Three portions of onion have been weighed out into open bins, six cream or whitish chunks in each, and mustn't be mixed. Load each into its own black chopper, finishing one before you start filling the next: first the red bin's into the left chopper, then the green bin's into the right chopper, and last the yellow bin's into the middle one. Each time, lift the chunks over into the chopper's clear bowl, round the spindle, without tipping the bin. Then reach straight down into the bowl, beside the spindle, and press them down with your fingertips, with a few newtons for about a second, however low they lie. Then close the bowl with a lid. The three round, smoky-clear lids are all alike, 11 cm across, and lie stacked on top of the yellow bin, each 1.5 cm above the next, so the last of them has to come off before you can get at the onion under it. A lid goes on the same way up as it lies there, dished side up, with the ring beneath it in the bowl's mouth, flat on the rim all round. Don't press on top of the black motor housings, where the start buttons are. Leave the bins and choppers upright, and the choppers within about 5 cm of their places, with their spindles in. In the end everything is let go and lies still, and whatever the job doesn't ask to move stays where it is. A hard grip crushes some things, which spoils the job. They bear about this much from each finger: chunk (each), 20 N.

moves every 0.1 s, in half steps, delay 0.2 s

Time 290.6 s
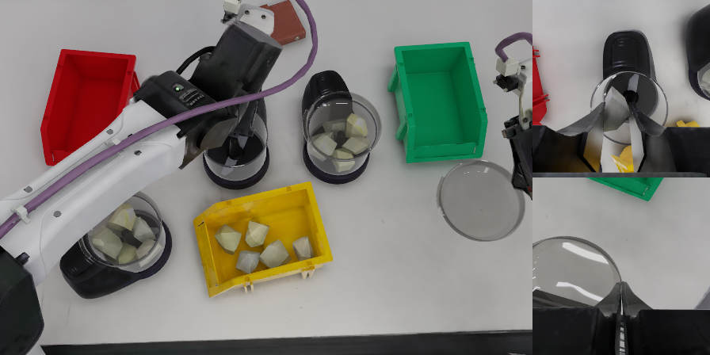C569 R579681320482591539591500542003 L485685347507576564597510478025

L502496502
hold
hold
hold
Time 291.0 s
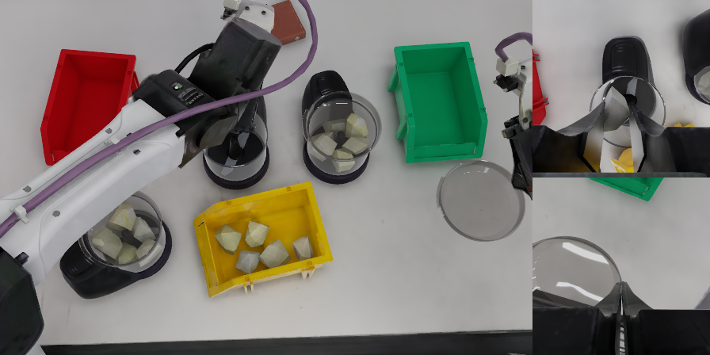C569 R579681320482591539591500542003 L485684348508575566597509478025

L500514498496500502500
L502528496494500506500
L502542496490500507500
L500554496487500509500
L500554498487500509500
L498548498490500507500
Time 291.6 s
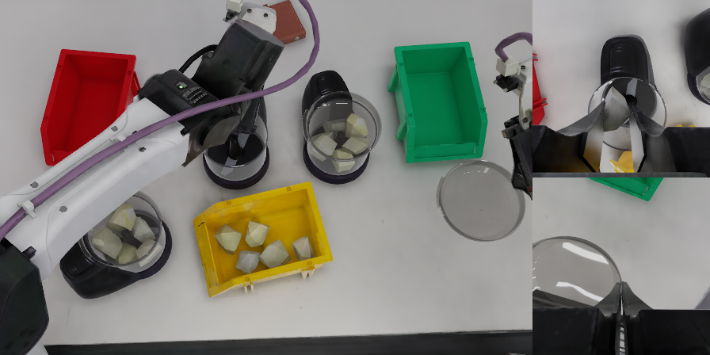C569 R579682320482591539591500542003 L485687349506577564597510478025

L496544500490500507500
L496542500491500507500
L496542502491500507500
L496544502491498507500
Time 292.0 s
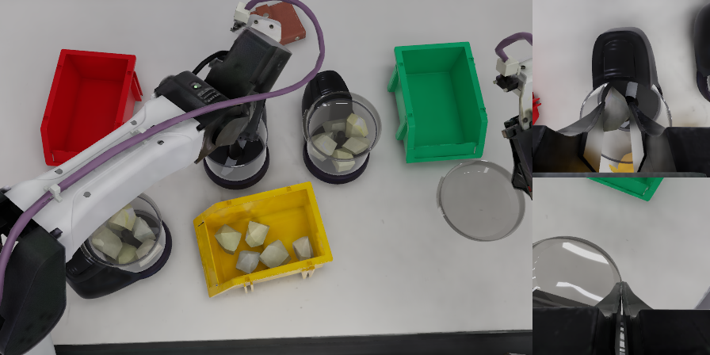C569 R579682320482591539591500542003 L485694349504580560597513477025

L496542504491498507500
L496542504492498505500
L496538504492498505500
L496536502492498505500
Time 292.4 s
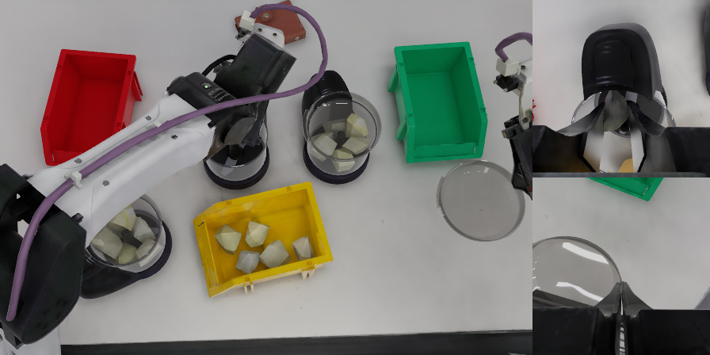C569 R579682320482591539591500542003 L485700349501582557596515477025

L498524500494498504500
L496516498
L494508496498500502514
L496506496498500502508
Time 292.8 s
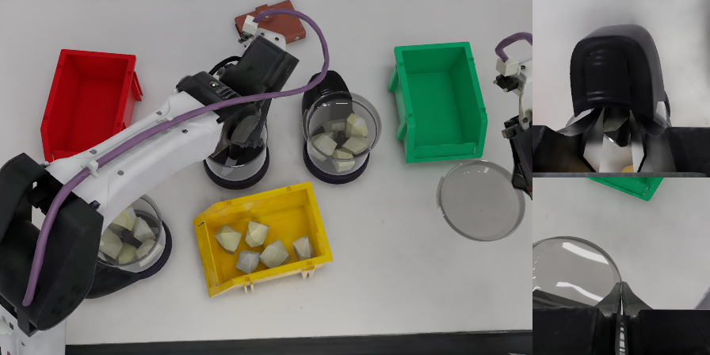C569 R579682320482591539591500542003 L485705350499584554596516477025

L496506496498498502506
L498506498
L498506498
L496506498
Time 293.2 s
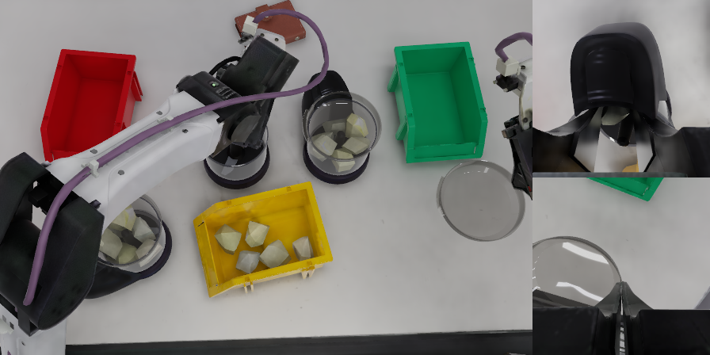C569 R579682320482591539591500542003 L485705350499584554596516477034

L498506498
L498506498
L498506498
L498506498
L498504498
L498504498
L498504498
L498504498
L498504498
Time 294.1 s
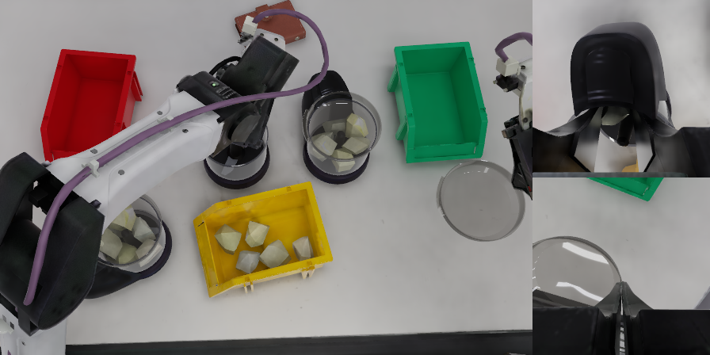C569 R579682320482591539591500542003 L485705350499584554596516477034

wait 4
L502488496502502498500
L504474494504504496500
L503446490510504493500
L503418486515504489500
L508370474523504481500
L511328461528502476500
L522346411524498469518
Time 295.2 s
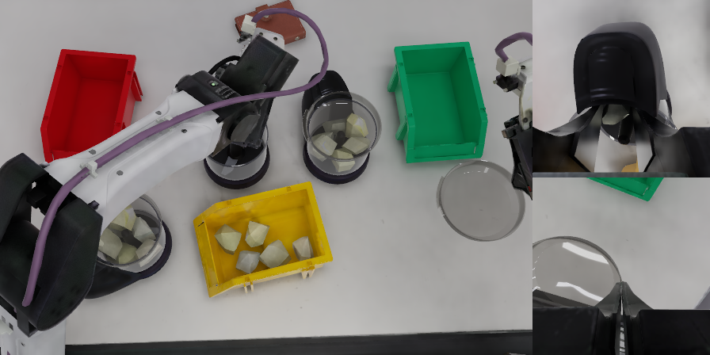C569 R579682320482591539591500542003 L485703350499583555596516478033

L537386364518496469518
L545450329506494472513
L546496323497492478500
L537524338493486484500
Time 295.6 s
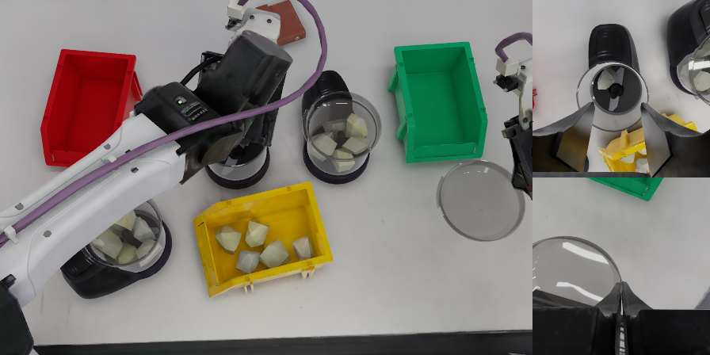C569 R579682320482591539591500542003 L490681339512574566598503479051

L528536353493482488500
L506552402492482499500
L490564445491482509500
L473556484493484514500
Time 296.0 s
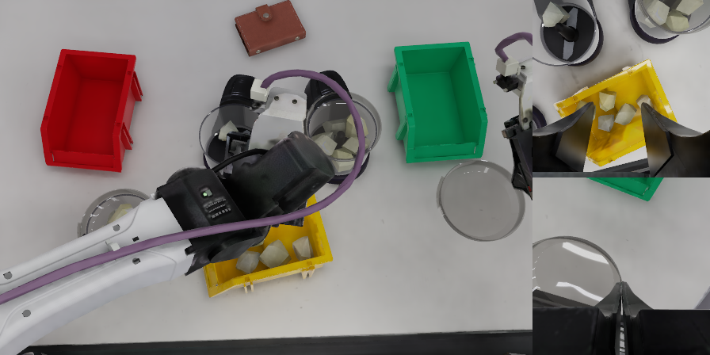C569 R579682320482591539591500542003 L501684315518576563598494479051

L468556500495486518500
L468540496495492516500
L468522496499494512500
L468510496499496510500
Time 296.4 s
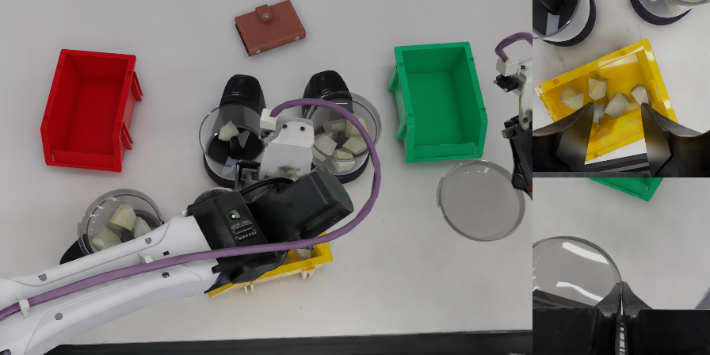C569 R579682320482591539591500542003 L502692311513579561599496485051

L468508496501496508500
L470508496501498508500
L470508496501498508500
L474504496502498506500
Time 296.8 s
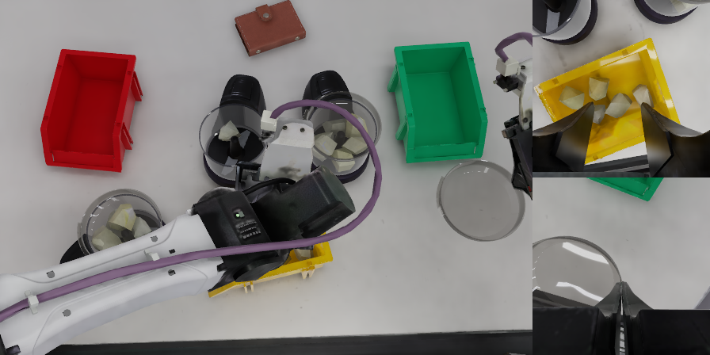C569 R579682320482591539591500542003 L501693311511579560599497486051

L484494499
L492488499
L496486500
L498490500
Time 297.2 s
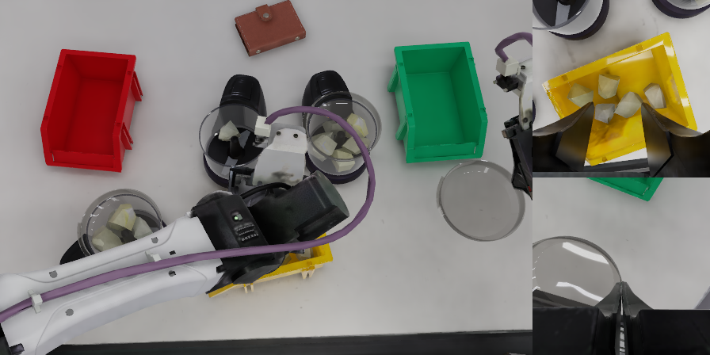C569 R579682320482591539591500542003 L498695310507580560599501487051

hold
L500504500
L500506500
L500506500
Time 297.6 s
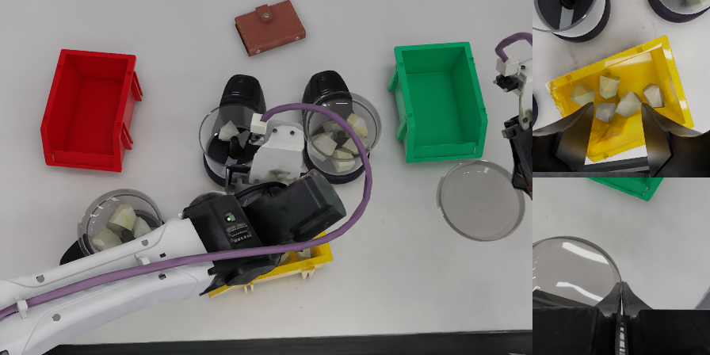C569 R579682320482591539591500542003 L498693310508579561599500487051

L500506498
L502504498
L502504500
L502504500
L502504500
hold
L500518500496500506495
L500530502493500510495
L496556504491498515492
L496572506487498519500
L498562506489498517500
L500548506491498511500
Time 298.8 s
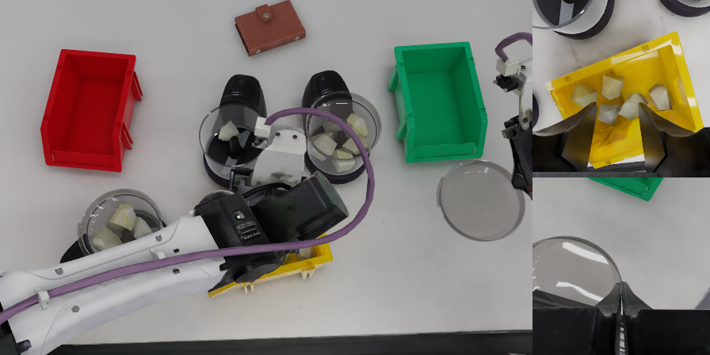C569 R579682320482591539591500542003 L497698310504581559599505487044

L506520504
L510500507
L512494505
L512494505
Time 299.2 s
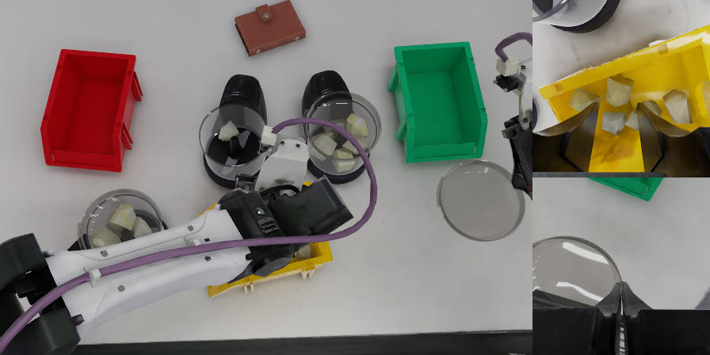C569 R579682320482591539591500542003 L495707310496584555598513488043

L514494505
L514492505
L512494505
L512492505
L512494505
L508496503
L504498500
hold
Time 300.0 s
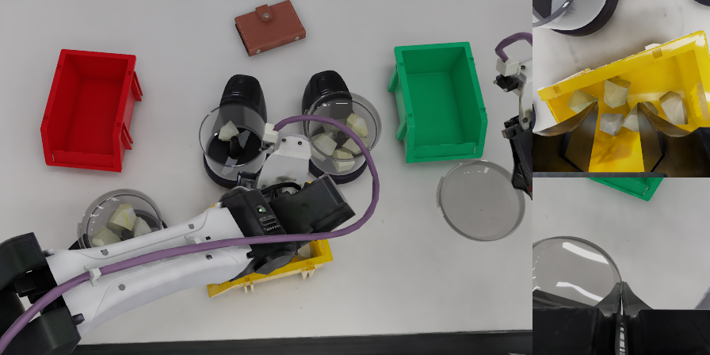C569 R579682320482591539591500542003 L496706311497583555599511488043

hold
L500508500500500502500
L500514502498500504500
L498522504498498506500
L498524506495498508500
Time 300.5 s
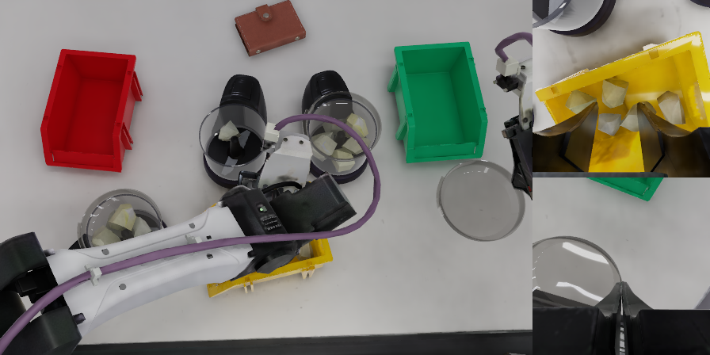C569 R579682320482591539591500542003 L496706311497584555599511488043

L498524506497498508500
L496522506498498506500
L494524502497498508500
L492524501495498508500
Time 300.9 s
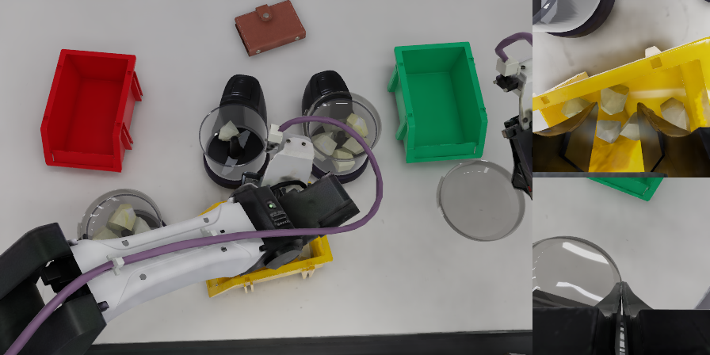C569 R579682320482591539591500542003 L496710312494585553598515488043

L492524501497498508500
L492520503498498506500
L494514500
L494510498
